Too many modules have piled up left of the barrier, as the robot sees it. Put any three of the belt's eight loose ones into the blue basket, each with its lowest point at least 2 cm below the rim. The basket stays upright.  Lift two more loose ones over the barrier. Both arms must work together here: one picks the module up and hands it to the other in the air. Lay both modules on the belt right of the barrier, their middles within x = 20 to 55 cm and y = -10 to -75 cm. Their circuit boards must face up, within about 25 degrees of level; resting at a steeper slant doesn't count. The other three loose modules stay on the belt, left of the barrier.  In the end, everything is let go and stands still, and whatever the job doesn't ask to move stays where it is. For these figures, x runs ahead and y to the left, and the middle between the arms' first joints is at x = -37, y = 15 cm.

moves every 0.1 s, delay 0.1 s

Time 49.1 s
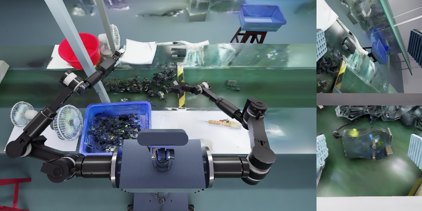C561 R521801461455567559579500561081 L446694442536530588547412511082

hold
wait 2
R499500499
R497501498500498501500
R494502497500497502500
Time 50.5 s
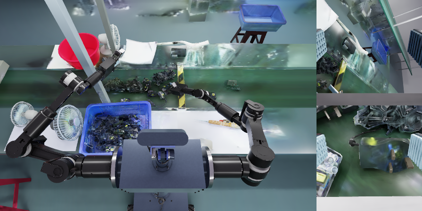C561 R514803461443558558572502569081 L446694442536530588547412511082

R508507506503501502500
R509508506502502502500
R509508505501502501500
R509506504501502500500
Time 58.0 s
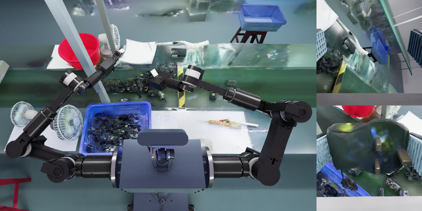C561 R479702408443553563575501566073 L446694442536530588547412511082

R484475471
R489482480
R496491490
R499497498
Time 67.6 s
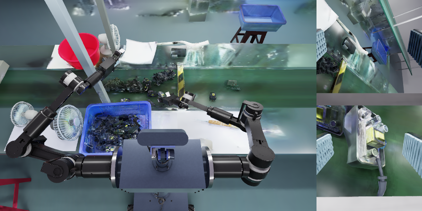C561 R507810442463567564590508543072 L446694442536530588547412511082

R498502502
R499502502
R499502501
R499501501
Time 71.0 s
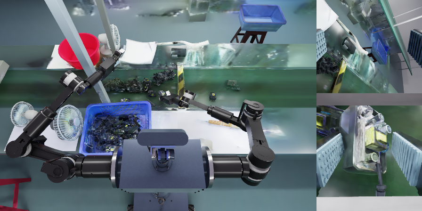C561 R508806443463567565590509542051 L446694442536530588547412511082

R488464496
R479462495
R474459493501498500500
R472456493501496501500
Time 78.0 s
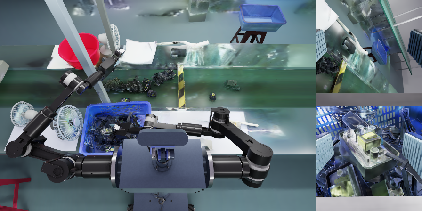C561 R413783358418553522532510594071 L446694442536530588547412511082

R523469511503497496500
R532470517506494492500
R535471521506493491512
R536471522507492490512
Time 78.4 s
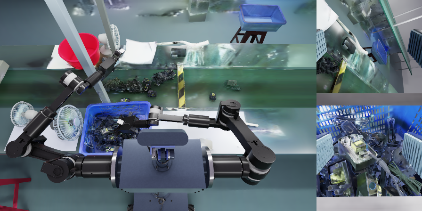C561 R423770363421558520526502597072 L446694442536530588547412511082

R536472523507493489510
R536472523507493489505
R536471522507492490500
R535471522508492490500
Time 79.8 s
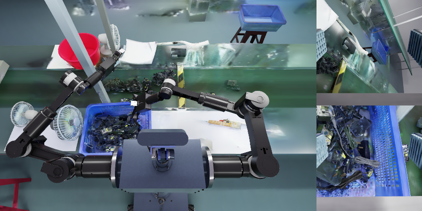C561 R454750385437575521502475597081 L446694442536530588547412511082

R605539639518512487500
R570526582510507491500
R590534577508508488500
R646555604513510479500
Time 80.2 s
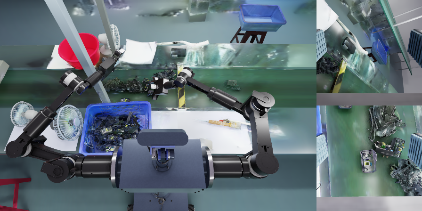C561 R489763430453577543508455589081 L446694442536530588547412511082

R602538565507508486500
R594535542504506486500
R619542546505505481500
R596533530502505486500
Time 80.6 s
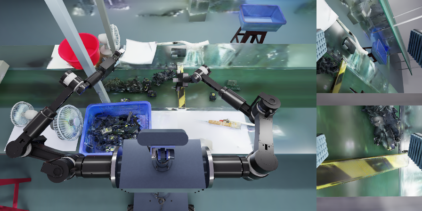C561 R539780459479580557503443582081 L446694442536530588547412511082

R534512508500502495500
R505502501
hold
hold
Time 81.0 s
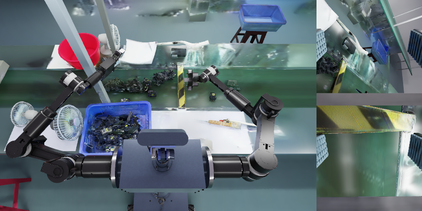C561 R556786464488581558500442581081 L446694442536530588547412511082

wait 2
L500503502
L502512508498500504500
L504524515497500508500
L507536520496501511500
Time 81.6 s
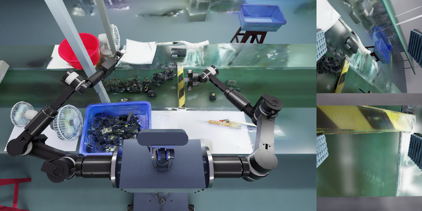C561 R556786464488581558500442581081 L447698444535533588551415512082

L510547523494502515500
L514556524493503517500
L519564523493504518500
L524571520492505519500
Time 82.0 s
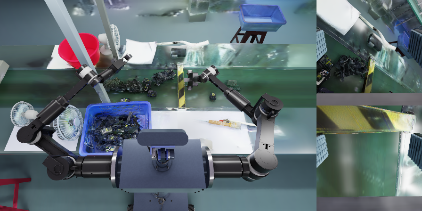C561 R556786464488581558500442581081 L451719454528548583570430517082

L529577514491506520500
L532580506491507521500
L535580498491508521500
L537578491491508519500
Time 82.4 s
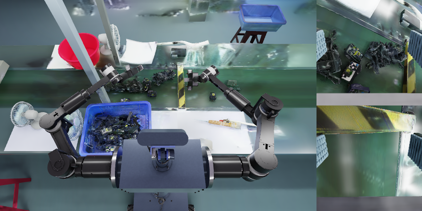C561 R556786464488581558500442581081 L462753459517565574589458517082

L538574483491509518500
L537567477492509516500
L534558474493508514500
L529548474494507513500
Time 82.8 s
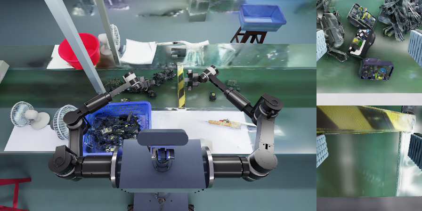C561 R556786464488581558500442581081 L477783452506577563599485508082

L524538475495506510500
L518527480496505507500
L511515488497503504500
L504505495
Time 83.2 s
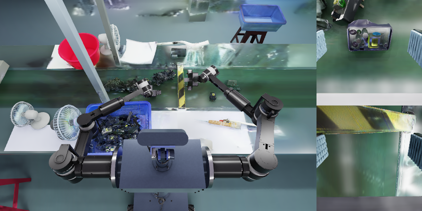C561 R556786464488581558500442581081 L486798443501582558600499500082

L501501499
hold
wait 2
L501511505
L501532513
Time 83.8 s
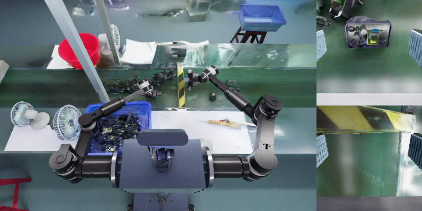C561 R556786464488581558500442581081 L486799443500582557600500500082

L501536512500501500500
L501518504
L502503500
hold
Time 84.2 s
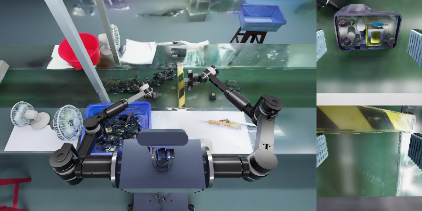C561 R556786464488581558500442581081 L486810446500582557600500499082

hold
hold
L500502502
L500503504
L501504504
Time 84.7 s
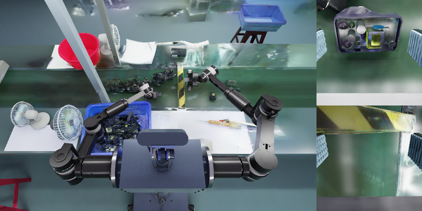C561 R556786464488581558500442581081 L486810447500582557600500499082

L501504504500501499500
L501504504
L499503503
L500503502
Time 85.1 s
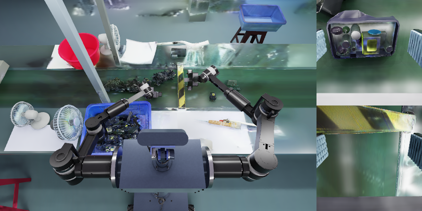C561 R555786464488581558500442581081 L487811449502582557600500498082

L500503503
L500504503
L500504502
L500503501
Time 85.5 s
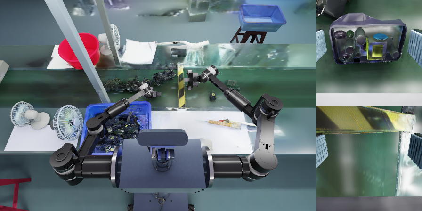C561 R555786464488581558500442581081 L486813451501582557600500498082

L501502501
L500502502
L500502502
L500502501
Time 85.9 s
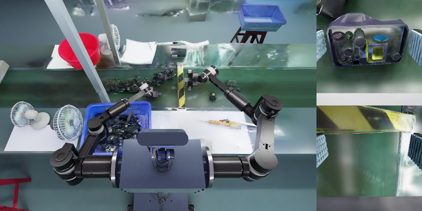C561 R555786464488581558500442581081 L486814451501582557600500498082

L500502501
L500502501
L500502501
L500502501
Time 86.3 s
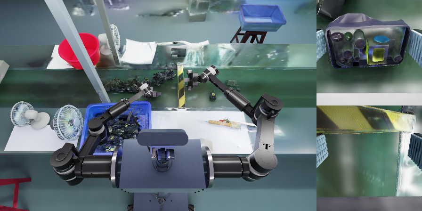C561 R555786464488581558500442581081 L486815452501582557600500498082

hold
L501502501
L500502501
L500502501
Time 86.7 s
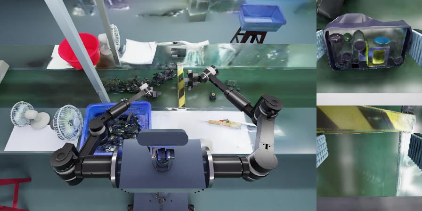C561 R555786464488581558500442581081 L486815452501582557600500498082

L500502502
L501502501
hold
hold
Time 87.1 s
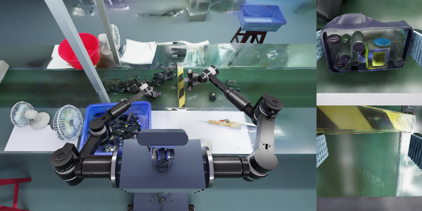C561 R555786464488581558500442581081 L486816453501582557600500498082

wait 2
L500500500500500500494
L500500500500500500494
L500500500500500500489
L499500500500500500489
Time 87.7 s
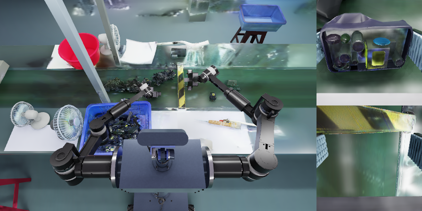C561 R555786464488581558500442581081 L486816453501582557600500498075

L500500500500500500489
L500500500500500500489
L500500500500500500494
L500500500500500500494
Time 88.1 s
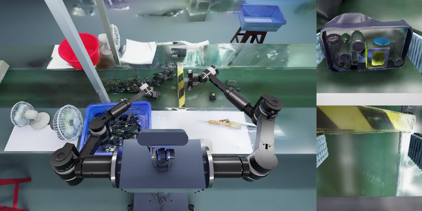C561 R555786464488581558500442581081 L486816453501582557600500498074

L500498498500500500494
L499495497501500501504
L499491494
L499489492
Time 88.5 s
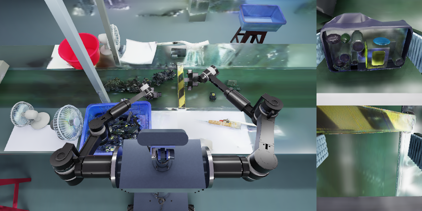C561 R555786464488581558500442581081 L487815451501582557600500498074

L500484491
L501481489
L510479491499499498500
L518478494498497497500
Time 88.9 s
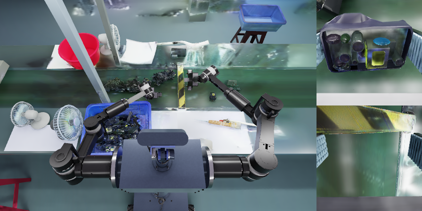C561 R555786464488581558500442581081 L488808446501582557600500498074

L518483496499496497500
L516489498499497497500
L508495499
L502498500
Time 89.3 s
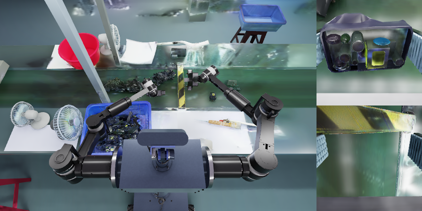C561 R555786464488581558500442581081 L495802445503583555600495503074

hold
hold
L501501499499499498500
L504502498497495493500
L509503497495490487500
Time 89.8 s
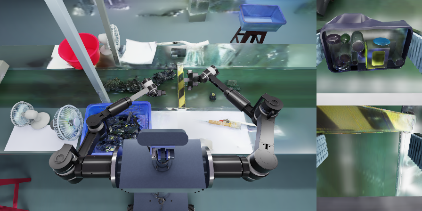C561 R555786464488581558500442581081 L496802444504584554600493504074

L513502496493485482500
L516500495491480478500
L520496497489477474500
L522491500487474470500
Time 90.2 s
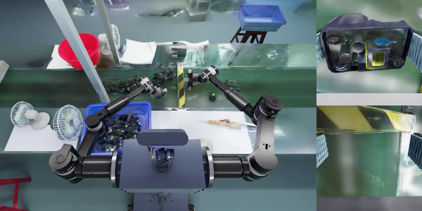C561 R555786464488581558500442581081 L503802442517587546588466532074

L522485504486471468500
L522478509484470468500
L521471515483469467500
L518465520483468467500
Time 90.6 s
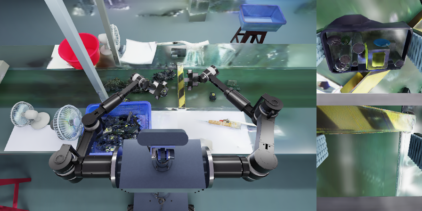C561 R555786464488581558500442581081 L513794444540583539540446574074

L513462523483470468500
L508460526484472470500
L503461527485475473500
L499464526487479476500
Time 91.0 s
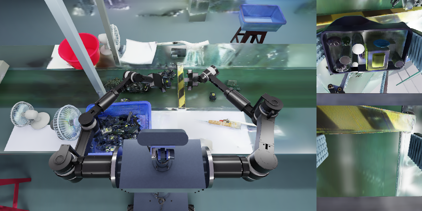C561 R555786464488581558500442581081 L518778454559570542478465591074

L496470523489482480500
L496478517492487485500
L498487510495493492500
L498495504498498497500
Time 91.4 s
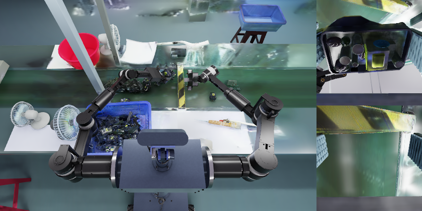C561 R555786464488581558500442581081 L517766463565560547450488585074

hold
hold
hold
hold
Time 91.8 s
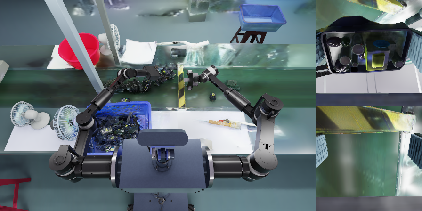C561 R555786464488581558500442581081 L515765465565559548448490585074

R501501500500500499500
R502503500501497496500
R503505499503493493500
R505508498504491489500
R507510498505488486500
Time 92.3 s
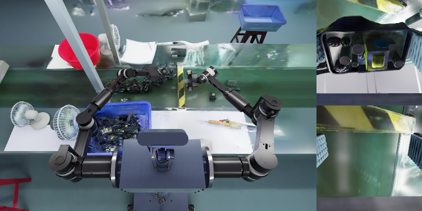C561 R556788463490580559490440579081 L515765465565559548448490585074

R506510499506485483500
R507510499507483481500
R505509498507481479500
R503507499508480476500
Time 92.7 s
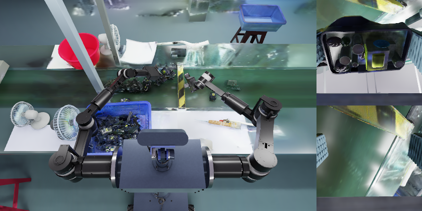C561 R558792463496576565455440567081 L515765465565559548448490585074

R499503500510478475500
R496501499510477474500
R493498499511477474500
R488493499512477474500
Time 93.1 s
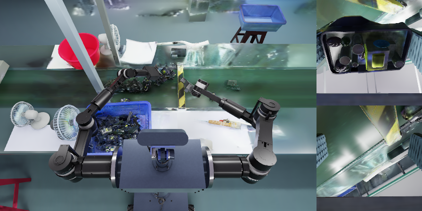C561 R557792463500566575416459536081 L515765465565559548448490585074

R485490498512477473500
R480486496513477473500
R477483494514479474500
R474481492515480475500
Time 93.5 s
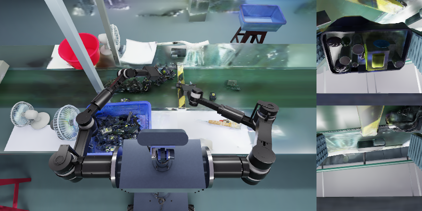C561 R550787461496550586400495498081 L515765465565559548448490585074

R471479490515480476500
R471477489514482478500
R471476488514484480500
R472476486514486482500
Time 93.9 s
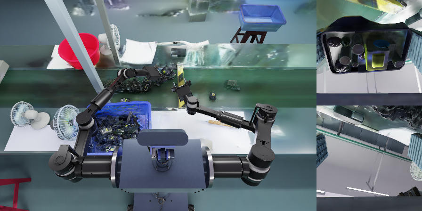C561 R537777457485534593410534473081 L515765465565559548448490585074

R474477486514488483500
R476479486513490486500
R480482487510492489500
R484485489508494491500
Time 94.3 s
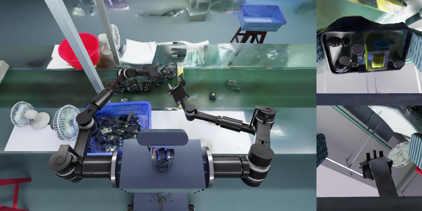C561 R526767451474520595427560468081 L515765465565559548448490585074

R488488492506495493500
R494493495504497496500
R499498499
hold
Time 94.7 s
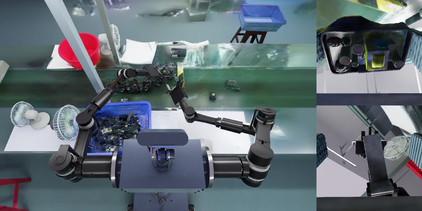C561 R522763448470515594434569469081 L515765465565559548448490585074

hold
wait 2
L502501497500499501500
L506504490
L509505482501499502500
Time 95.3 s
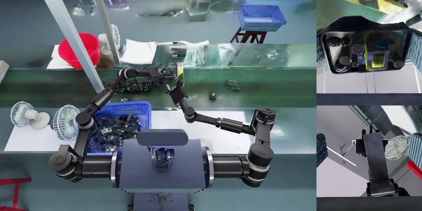C561 R522763448470515594435569469081 L518766462565559548448489585074

L512503478501498502500
L513499477503499501500
L512496478504499500500
L507496486
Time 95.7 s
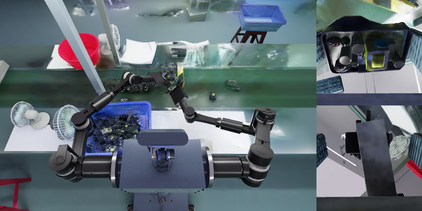C561 R522763448470515594435569469081 L523766453563559550445488583074

L502499495
hold
hold
hold
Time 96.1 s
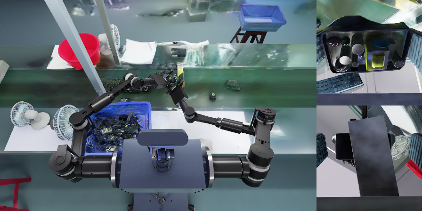C561 R522763448470515594435569469081 L525766450563558551446486583074

hold
R500500500500500500494
R500500500500500500494
R500500500500500500489
R500500500500500500489
R500500500500500500489
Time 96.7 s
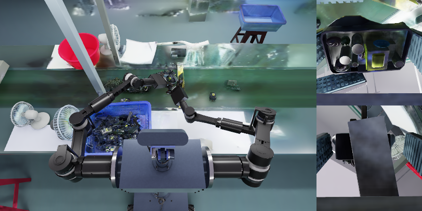C561 R522763448470515594435569469071 L525766450563558551446486583074

R500500500500500500489
R500500500500500500489
R500500500500500500489
R500500500500500500489
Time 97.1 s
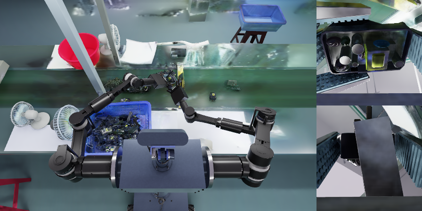C561 R522763448471514595435569469057 L524766450563558551446486583074

R500500500500500500494
R500500500500500500494
R500500500500500500494
R500500500500500500504
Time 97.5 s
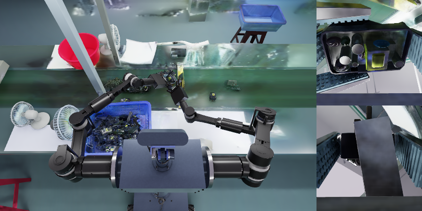C561 R522763448471514595435569469057 L524766450563558551446486583074

hold
hold
L500499500500500499514
L500500500500500499511
L500500501500500500509
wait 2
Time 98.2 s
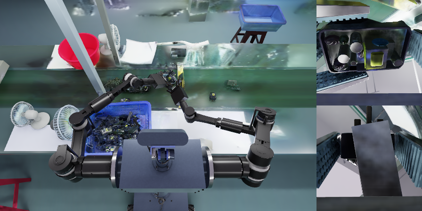C561 R522763448470514595435569469057 L524766451563558551445486583082

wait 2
L497497498
L495495495
L490491493
L486488490
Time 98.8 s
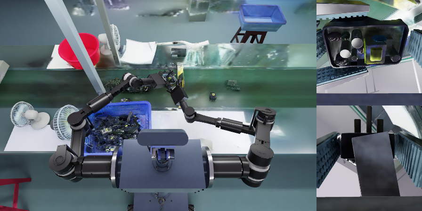C561 R522763448470514595435569469057 L523764449564558551445487583082

L481484487
L479482485
L483485489
L488489493
